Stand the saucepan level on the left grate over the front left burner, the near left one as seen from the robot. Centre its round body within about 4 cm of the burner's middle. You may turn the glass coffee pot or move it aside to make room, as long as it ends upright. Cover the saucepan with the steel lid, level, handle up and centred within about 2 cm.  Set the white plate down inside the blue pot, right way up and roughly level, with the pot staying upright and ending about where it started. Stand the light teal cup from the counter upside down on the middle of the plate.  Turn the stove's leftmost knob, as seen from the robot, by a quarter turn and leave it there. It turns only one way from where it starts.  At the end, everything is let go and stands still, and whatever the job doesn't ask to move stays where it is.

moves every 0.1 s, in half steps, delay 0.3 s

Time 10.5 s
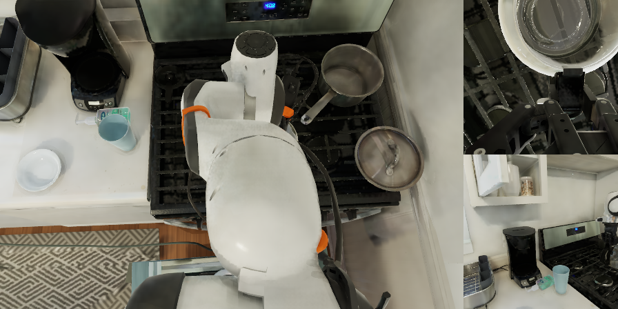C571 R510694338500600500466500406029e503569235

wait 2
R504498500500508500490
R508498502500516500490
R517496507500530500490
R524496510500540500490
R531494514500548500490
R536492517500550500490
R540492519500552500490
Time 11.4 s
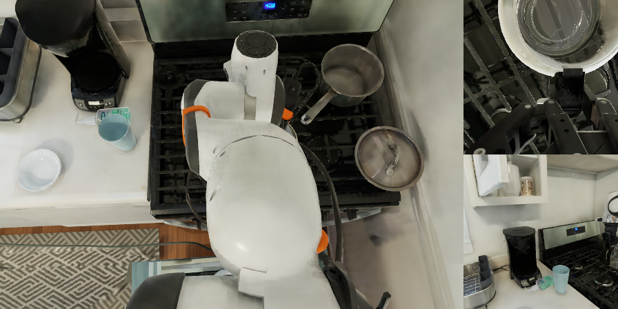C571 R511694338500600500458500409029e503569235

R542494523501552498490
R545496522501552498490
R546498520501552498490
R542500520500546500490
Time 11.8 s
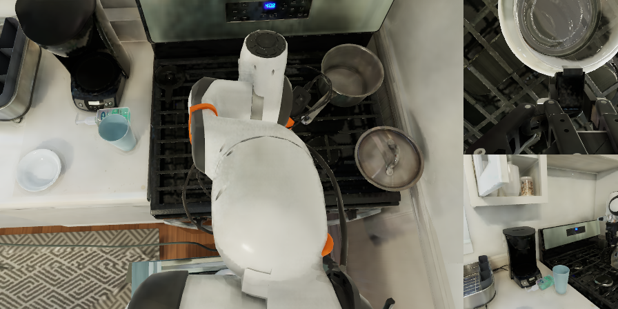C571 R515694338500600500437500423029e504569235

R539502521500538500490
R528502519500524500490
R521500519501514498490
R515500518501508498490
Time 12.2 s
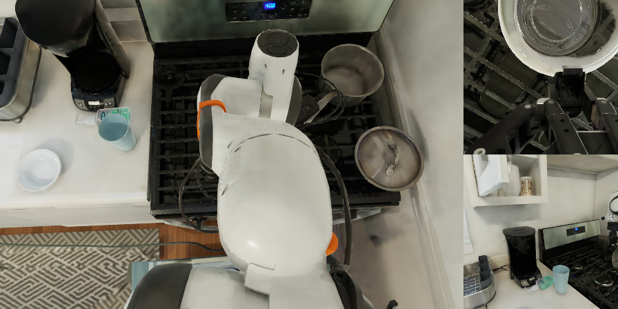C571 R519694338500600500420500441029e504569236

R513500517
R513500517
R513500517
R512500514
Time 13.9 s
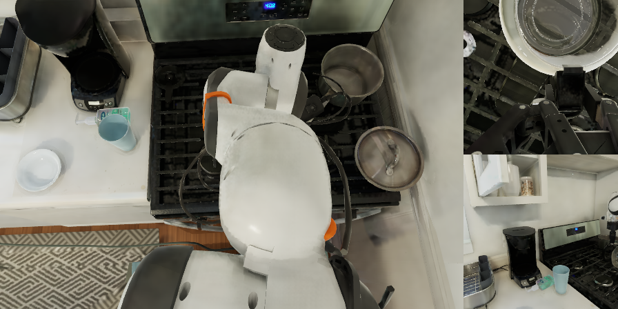C571 R523693341501600500414501448041e503569239

R497504494
R497504494
R497504494
R497504494
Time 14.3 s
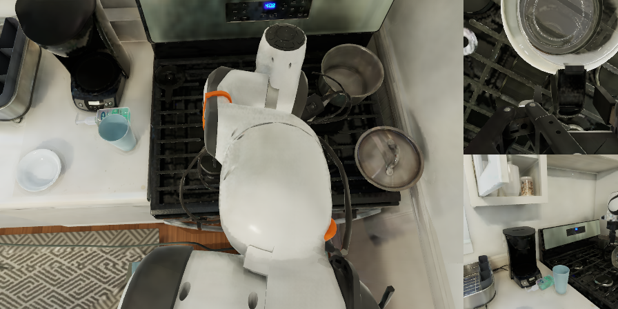C571 R523693342501600500415501448058e503569239

R499502495
hold
hold
R500478500
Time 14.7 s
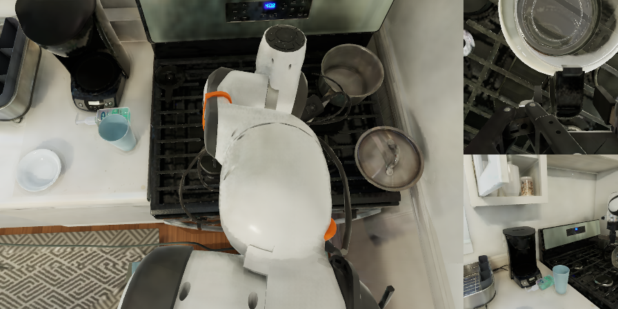C571 R523694341500600500415500448058e503569239

R500458500
R509424508501502498500
R522398518
R559408546503506490500
R595432570505510484500
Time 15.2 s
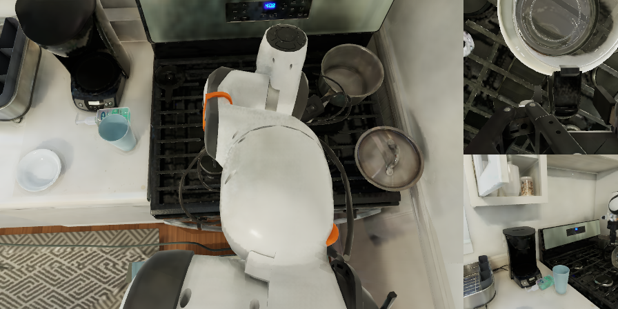C571 R522691341499600500415499448058e504569237

R625468590505514480494
R642494605502516478494
R649510618500516477493
R651516629501514475500
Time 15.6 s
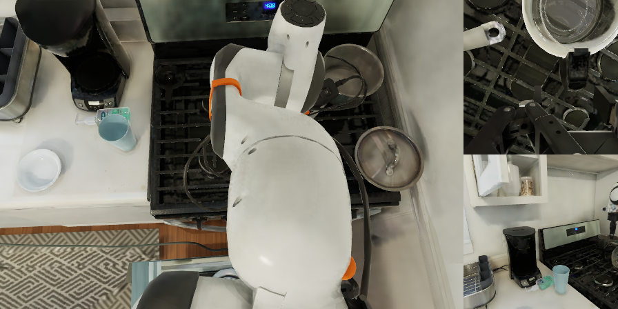C571 R529678346500600505413503450057e504569235

R650526635501514475495
R646534638503514476500
R626570621502510480500
R607602605502508485500
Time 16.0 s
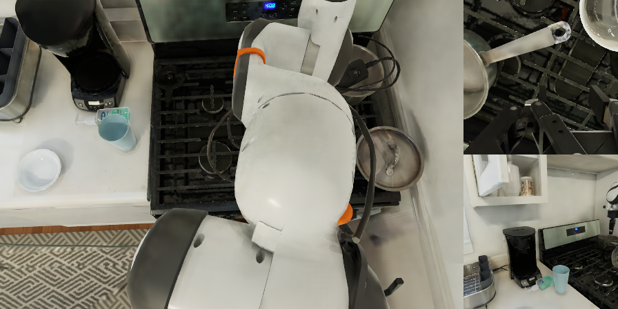C571 R551677361511599507410513459048e504572250

R575610577500504488500
R551602556500502493500
R528568540
R513536533
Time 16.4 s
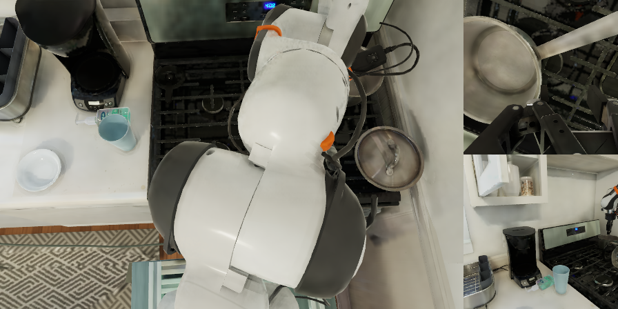C571 R567686373517598508409519464046e505579266

R507512527
R504504525
R503504523
R502508520
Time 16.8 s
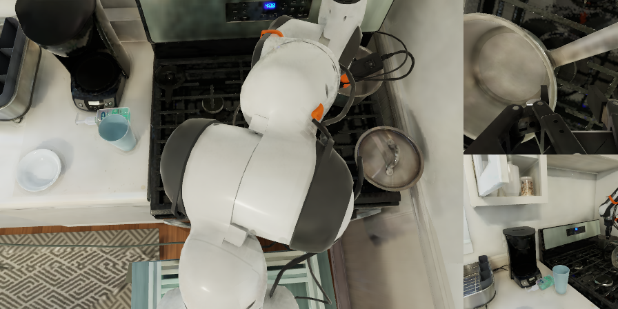C571 R570694375519598507409520465046e506583274

R502510515
R505510512
R504508509
R502504504
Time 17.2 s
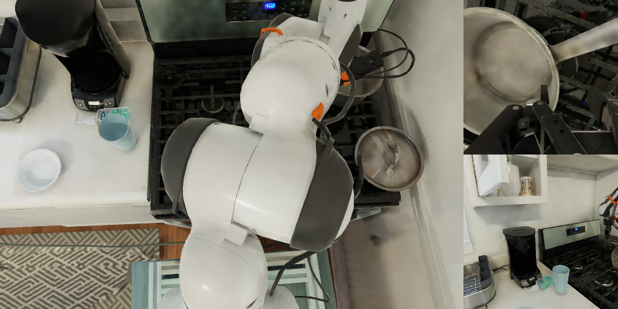C571 R570694376519598508409520464046e506584274

hold
hold
R498496499
hold
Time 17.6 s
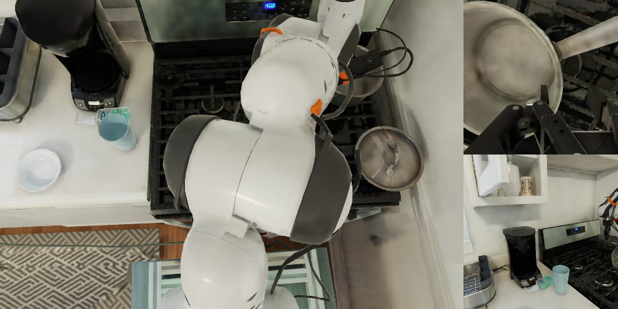C571 R570695378520598508409521464046e506585276

hold
R498498496
R498498496
R498498496
R498498496
R498498496
R498498496
R498498496
R498498496
R498498496
R498500496
R498500496
R498500496
R498502496
R503522502
R511542509
R518570513
R527594518
R528598519
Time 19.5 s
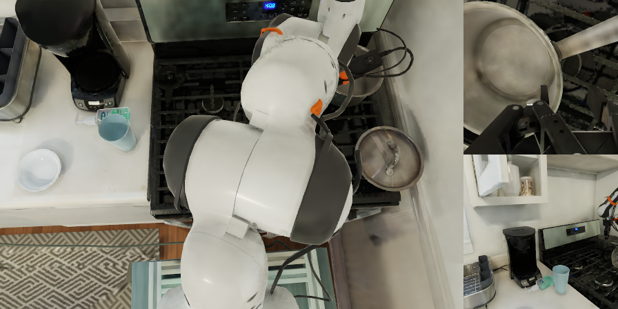C571 R570696377519598507409520464046e506585276

R527594521
R523564520
R517536522
R515514523
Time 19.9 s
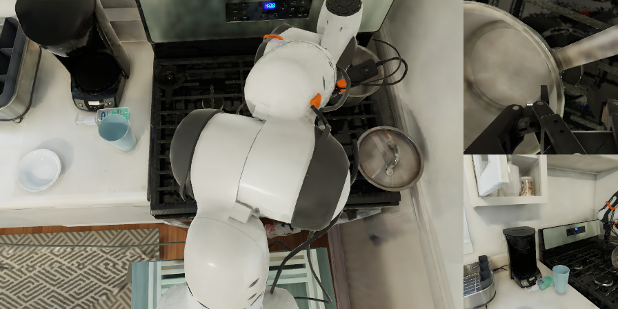C571 R572706377518598507409520465046e507588280

R512504523
R513504522
R510508518
R509510512
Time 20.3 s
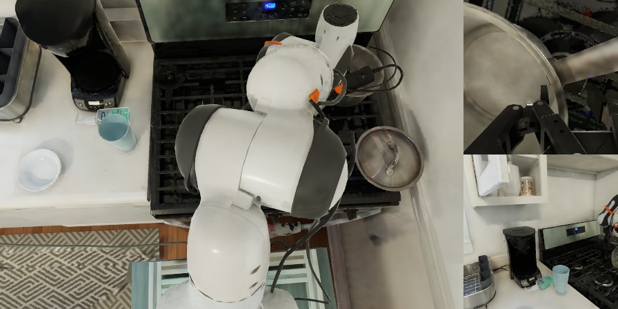C571 R573711378519598507409520464046e508591283

R505510508
R502506504
hold
hold
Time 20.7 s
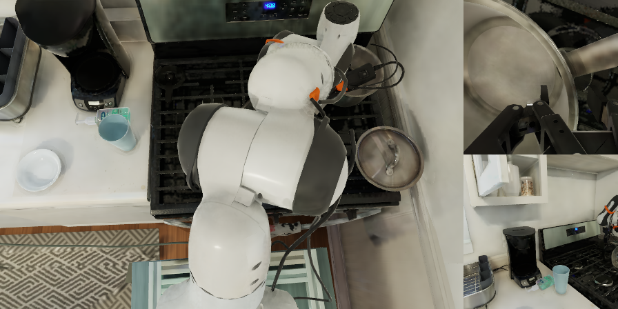C571 R574712380519598508409521464046e509592284

R498496496
R498496496
R498496496
R498496496
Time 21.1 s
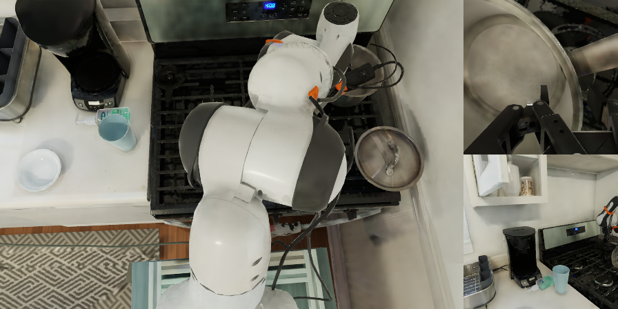C571 R574712381520598508409521464046e509593285

R498496496
R498496496
R498496496
R498496496
R498496496
R498498496
R499500495
R497500494
R497502494
R499502495
hold
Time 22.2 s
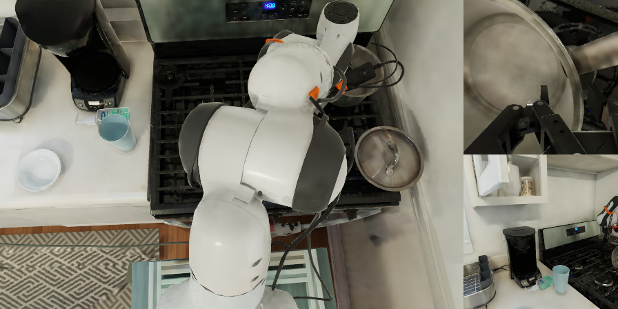C571 R574712381520598508409521464046e509593285

hold
R500500500500500500460
R499498502500500500460
R499500502500500500460
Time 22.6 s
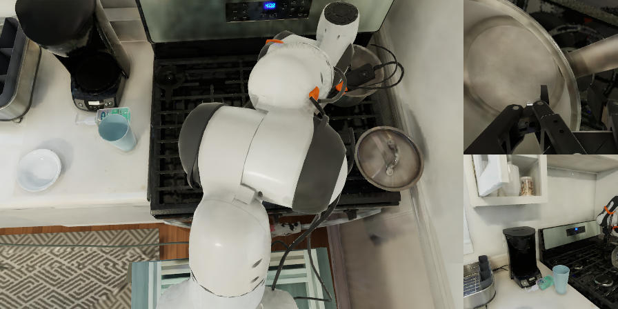C571 R574712380519598508409521464046e509593284

R499500502498500499467
R500500500498500499476
R500500500498500499486
R499500502498500499493
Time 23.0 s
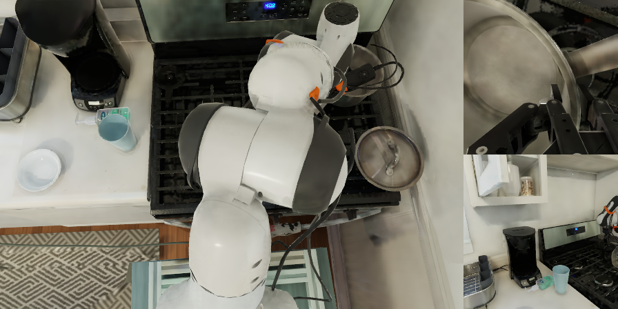C571 R574712380519598508409521464014e509593284

R499500502498500499493
R499500502498500499493
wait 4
R500478500
R502456501
R503404502
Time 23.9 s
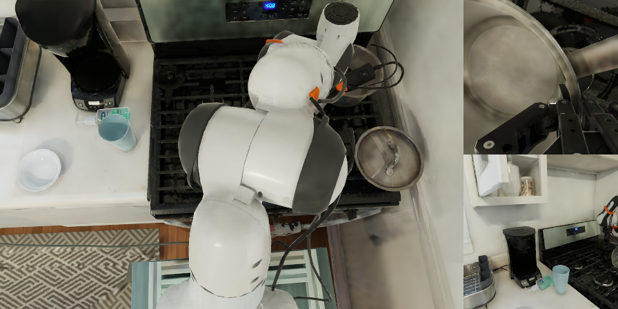C571 R574712380519598508409521464008e509593284

R507356504
R512304507506502497493
R515270509509502496493
R497264494509498496493
